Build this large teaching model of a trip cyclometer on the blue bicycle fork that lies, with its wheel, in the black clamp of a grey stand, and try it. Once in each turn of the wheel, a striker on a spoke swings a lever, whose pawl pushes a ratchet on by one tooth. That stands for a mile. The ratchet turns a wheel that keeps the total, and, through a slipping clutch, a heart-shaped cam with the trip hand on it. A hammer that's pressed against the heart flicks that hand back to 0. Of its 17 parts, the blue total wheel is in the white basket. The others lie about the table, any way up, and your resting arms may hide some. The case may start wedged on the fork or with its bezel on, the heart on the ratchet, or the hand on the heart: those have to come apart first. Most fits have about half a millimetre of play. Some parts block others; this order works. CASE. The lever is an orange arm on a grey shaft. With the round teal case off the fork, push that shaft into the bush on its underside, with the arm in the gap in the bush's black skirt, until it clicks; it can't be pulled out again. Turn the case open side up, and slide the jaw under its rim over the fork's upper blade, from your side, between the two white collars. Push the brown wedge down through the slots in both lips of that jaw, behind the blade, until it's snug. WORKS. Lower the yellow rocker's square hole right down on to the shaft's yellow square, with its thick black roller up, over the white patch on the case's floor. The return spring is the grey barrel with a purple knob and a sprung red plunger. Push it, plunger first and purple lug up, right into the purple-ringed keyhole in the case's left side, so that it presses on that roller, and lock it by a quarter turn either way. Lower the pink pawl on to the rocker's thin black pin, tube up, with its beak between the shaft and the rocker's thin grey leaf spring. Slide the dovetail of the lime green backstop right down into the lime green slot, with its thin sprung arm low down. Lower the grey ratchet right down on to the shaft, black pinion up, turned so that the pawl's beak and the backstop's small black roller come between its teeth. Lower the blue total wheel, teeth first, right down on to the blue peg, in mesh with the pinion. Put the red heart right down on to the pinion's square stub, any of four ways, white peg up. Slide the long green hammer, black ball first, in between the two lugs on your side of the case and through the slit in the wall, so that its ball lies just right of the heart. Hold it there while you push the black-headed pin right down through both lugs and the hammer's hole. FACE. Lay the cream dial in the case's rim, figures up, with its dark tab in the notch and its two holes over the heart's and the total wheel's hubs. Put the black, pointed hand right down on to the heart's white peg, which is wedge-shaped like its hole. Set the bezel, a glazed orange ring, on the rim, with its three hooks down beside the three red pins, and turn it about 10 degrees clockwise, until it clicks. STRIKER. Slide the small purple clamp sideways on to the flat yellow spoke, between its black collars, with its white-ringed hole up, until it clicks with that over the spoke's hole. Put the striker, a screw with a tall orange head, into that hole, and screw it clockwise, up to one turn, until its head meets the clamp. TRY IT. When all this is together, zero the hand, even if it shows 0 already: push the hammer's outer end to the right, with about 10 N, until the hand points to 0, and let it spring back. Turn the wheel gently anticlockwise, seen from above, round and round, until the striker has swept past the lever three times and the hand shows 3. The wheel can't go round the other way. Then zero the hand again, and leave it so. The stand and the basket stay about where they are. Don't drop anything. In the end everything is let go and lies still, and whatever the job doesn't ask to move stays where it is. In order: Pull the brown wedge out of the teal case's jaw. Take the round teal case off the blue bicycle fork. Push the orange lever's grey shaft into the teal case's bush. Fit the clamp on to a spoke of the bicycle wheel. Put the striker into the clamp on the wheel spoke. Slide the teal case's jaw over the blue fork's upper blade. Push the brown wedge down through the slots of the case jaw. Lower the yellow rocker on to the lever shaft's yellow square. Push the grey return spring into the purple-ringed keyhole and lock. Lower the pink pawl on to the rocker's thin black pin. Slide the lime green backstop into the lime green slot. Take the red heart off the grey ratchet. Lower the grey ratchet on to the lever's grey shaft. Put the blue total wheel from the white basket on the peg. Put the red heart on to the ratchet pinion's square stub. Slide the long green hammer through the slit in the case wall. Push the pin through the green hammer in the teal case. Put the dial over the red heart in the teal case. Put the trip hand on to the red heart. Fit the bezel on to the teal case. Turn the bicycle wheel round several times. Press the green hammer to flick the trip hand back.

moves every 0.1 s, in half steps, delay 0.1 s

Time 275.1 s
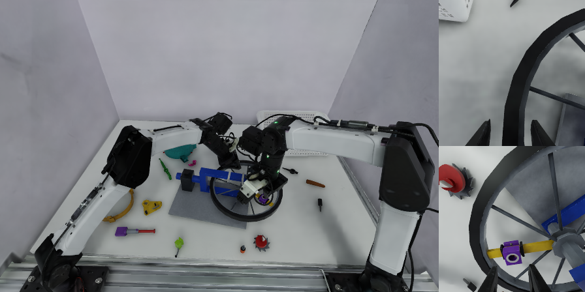C541 R540641354502600501438500578031 L523653400561579507513499401033

L489464500504502495500
L477450498504502495500
L473438498504502495500
L487414484505502493492
